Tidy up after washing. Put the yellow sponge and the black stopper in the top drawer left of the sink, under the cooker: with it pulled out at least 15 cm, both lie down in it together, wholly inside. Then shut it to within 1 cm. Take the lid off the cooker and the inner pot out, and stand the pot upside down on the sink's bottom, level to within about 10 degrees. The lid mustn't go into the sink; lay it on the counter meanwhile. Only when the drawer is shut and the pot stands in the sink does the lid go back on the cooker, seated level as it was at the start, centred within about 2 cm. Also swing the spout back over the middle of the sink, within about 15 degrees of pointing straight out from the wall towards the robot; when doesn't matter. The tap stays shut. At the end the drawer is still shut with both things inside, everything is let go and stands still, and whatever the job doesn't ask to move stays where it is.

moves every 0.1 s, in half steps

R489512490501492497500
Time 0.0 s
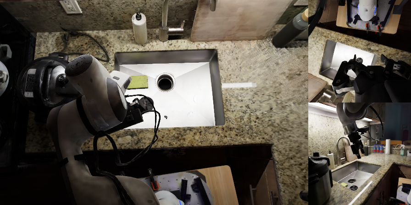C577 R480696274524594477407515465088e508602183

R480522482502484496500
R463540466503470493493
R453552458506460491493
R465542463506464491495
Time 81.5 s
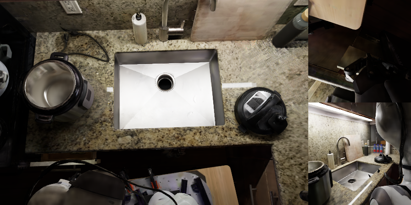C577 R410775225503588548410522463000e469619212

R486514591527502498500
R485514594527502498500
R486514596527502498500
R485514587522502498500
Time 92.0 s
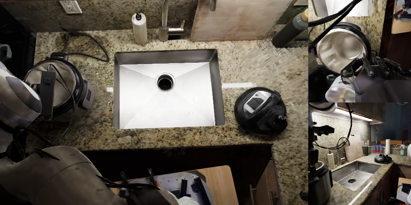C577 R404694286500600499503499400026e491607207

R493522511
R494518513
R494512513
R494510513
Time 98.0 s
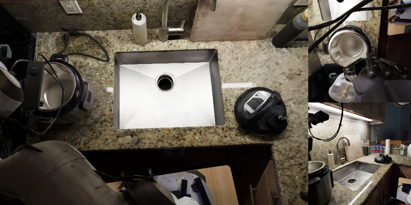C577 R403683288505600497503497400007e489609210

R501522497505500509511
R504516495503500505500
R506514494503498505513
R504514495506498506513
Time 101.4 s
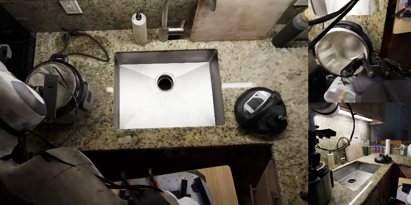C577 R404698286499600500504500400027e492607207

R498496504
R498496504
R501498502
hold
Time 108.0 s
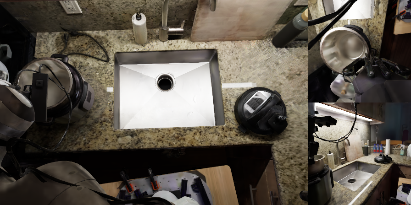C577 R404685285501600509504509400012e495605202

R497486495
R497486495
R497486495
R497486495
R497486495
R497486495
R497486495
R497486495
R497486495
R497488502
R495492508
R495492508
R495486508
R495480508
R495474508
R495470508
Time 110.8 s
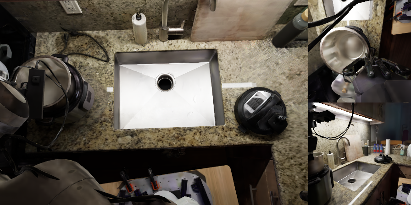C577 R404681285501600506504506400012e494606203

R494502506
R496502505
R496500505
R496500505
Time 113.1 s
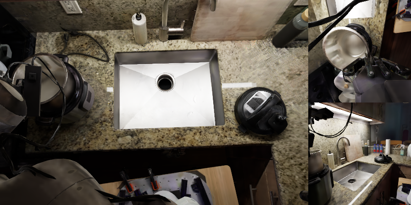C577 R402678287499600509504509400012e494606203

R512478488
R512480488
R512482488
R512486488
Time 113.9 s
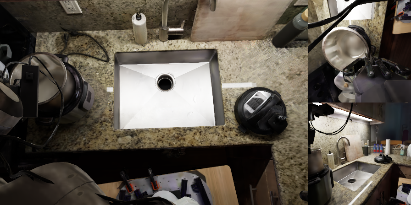C577 R403675286500600509505509401012e495605202

R503504498
R503504498
R503504498
R503504498
R503504498
R503504498
R502504499
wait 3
R502490499
R502478499
R500466500
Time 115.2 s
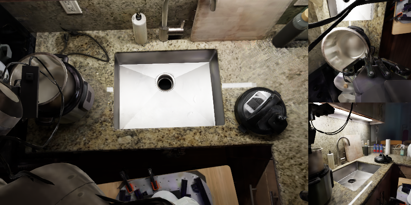C577 R404675286501600509505509401012e495605202

R499454503
R498460504
R494472506
R493484507
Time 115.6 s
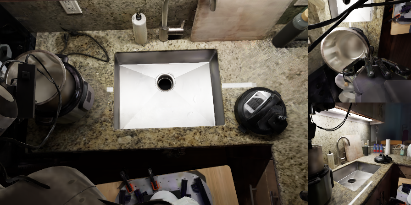C577 R405670285501600509504509401012e495605201

R491492508
R492496510
R492496510
R492496510
R492498510
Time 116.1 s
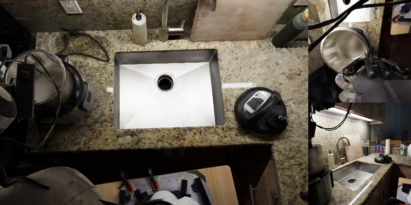C577 R405669285501600509504509401012e495605201

R492500510
R492502510
R492502510
R493502507
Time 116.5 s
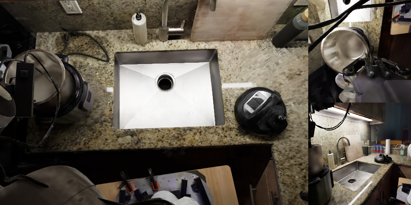C577 R404669285501600509504509400012e495605202

R494502506
R496500505
R498500504
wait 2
R498482508494500501490
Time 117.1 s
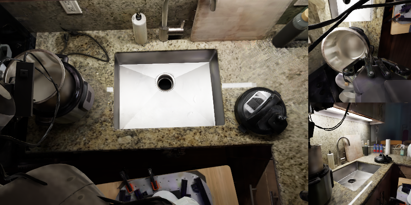C577 R404669286501600509504509400012e494606203

R498464515488500503490
R499442510475502501490
R499428503463502501490
R507416484454504502490
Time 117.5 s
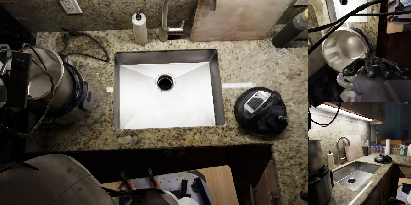C577 R404661286501600499501499400012e492607207

R512410469450508503490
R529404463454518505490
R543402459461528505490
R558410460468540505490
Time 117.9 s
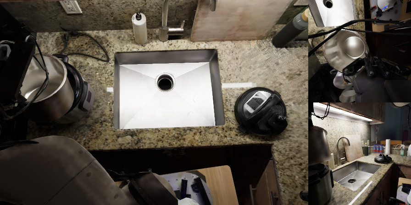C577 R409648281498598478492478403012e489610214

R566420459473546505490
R574444464478552506490
R580462465483554506490
R584488472486558504490
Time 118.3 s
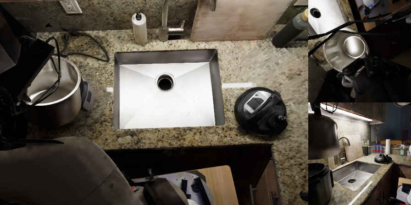C577 R418639279489595471470469410012e494608211

R585510474489558505490
R581526479493560504490
R580534481494562506490
R580538481494562506490
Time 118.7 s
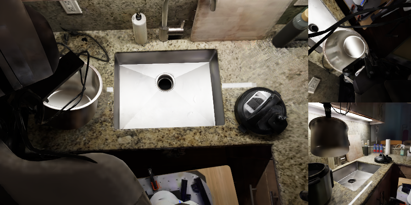C577 R429640279481594472447467422012e502604202

R582538480494562506490
R581540483497562507490
R579542484497562507490
R577552492496560509490
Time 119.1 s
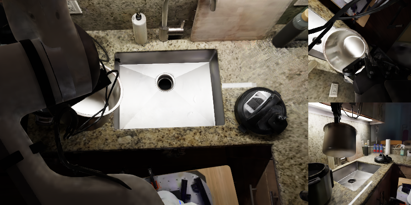C577 R440644281474594478427466441012e509602192

R577562500496556512490
R563558499496546512490
R556564508495540515490
R551568514496536517490
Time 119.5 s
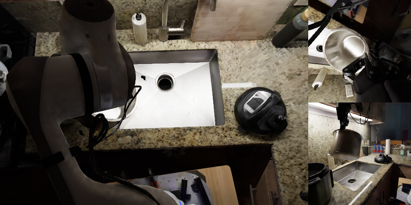C577 R450652284466592483418462458012e512602184

R550574521495534519490
R541560513495526515490
R540562515496524517490
R536562520497520518490
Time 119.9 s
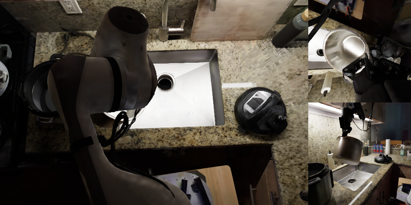C577 R456661289459590486415456470012e514602183

R538570528498520520490
R534558521499514517490
R535562526499514517490
R535566530497514518490
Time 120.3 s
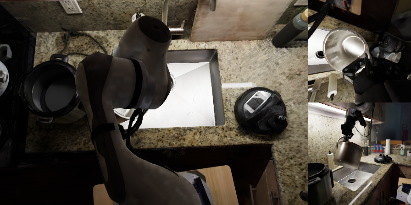C577 R461669294452587489416451477012e514602184

R537574538498516520490
R532562530499512517490
R534566533499512517490
R534566536497514518490
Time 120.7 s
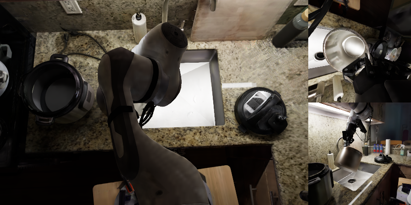C577 R466678301446584491418445484012e514602189

R537570541498516520490
R532560530499514517490
R533562531499514517490
R531558528499512517490
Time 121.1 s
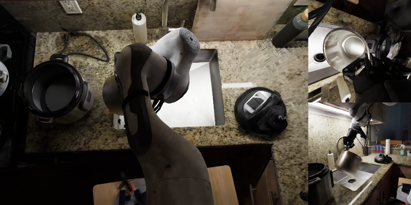C577 R471687307440580494421440490012e513603195

R529556529499512517490
R529552524498512515490
R523542519499510514490
R518534515500508512490
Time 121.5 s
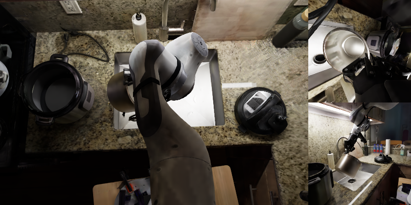C577 R475695312436577496423436495012e513603201

R513526510502508511490
R512520509502506511490
R511516507502506511490
R510514505501506509490
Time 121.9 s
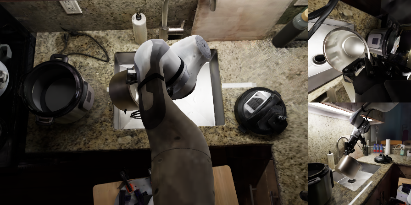C577 R477698314434575497425434497012e513604204

R510514505501506509490
R510514505501506509490
R510512505501504509490
R508508502502504508490
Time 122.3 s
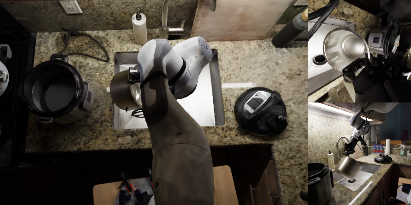C577 R478700315433574498426433499012e513604206

R506504501502502508490
R503500498501502506490
R503498498501502506490
R502498496501502506490
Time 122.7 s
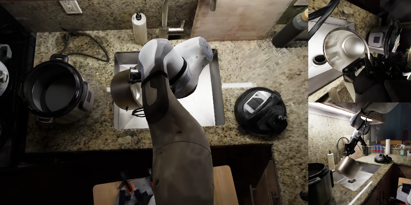C577 R478700315433574498426433499012e513604206

R502498496501502506490
R504500495
R503502493
R501502490
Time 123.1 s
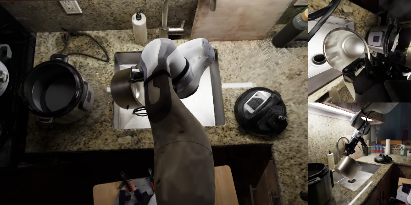C577 R479700316431573500427431499012e513604206

R498502489
R496500490
R497498495
R497496495
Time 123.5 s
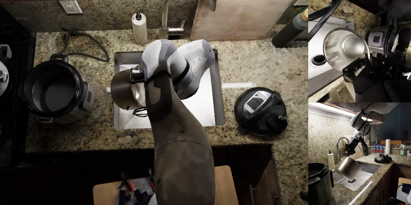C577 R479701315431572499428431499012e513605207

R498494497
R498494497
R506510513500498504490
R514528531500498507490
R524550551499496510490
R533568569498496513490
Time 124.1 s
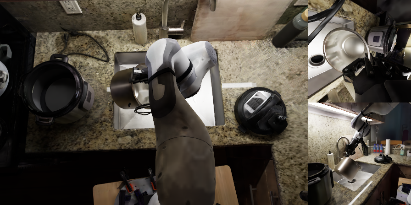C577 R480703317428570500431428498012e513606210

R537580583498494513490
R528564572496494509490
R526566573496494509490
R525564576496494509490
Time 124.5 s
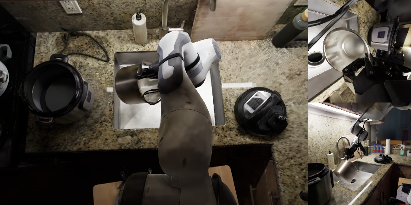C577 R484712325424565498435424497012e513611224

R529568581497492511490
R525558567498494508490
R529564567497494511490
R532568567497494514490
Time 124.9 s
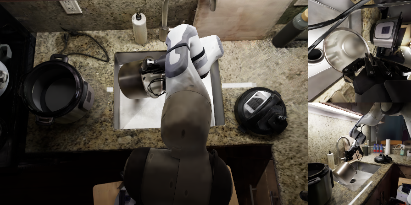C577 R488719333421561497439421496012e514618235

R534570571498492515490
R544574564495492519490
R553576556496494524490
R555570544494494525490
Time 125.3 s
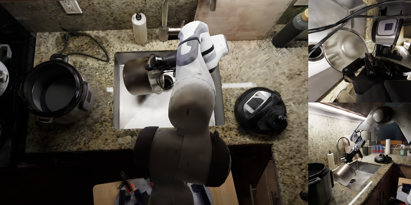C577 R494727340416553495447415495012e518628247

R558562533495496526490
R553554526496496524490
R549546522496496524490
R544542518496496524490
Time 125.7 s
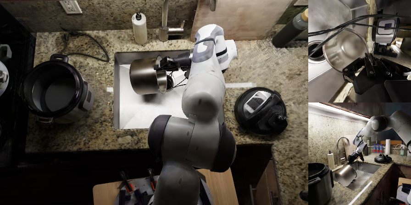C577 R503733342410543494457410496012e525639254

R543540516496496524490
R542544514495496522490
R542546512496498521490
R542548512496498521490
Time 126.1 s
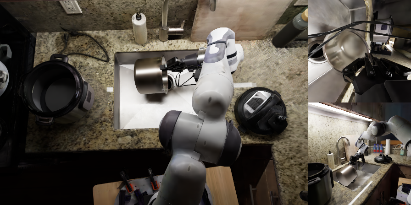C577 R510735343406533494467406496012e532647257

R544550511495498519490
R544552511495496519490
R543554509495496519490
R530548507495496515490
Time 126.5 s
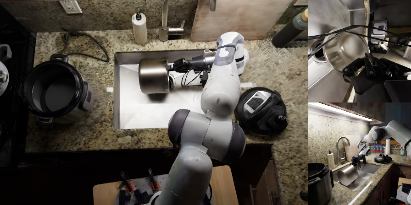C577 R516738344403524494476403496012e538656259

R518542506494496509490
R506538506495496503532
R499534506494498499532
R496532505493498497531
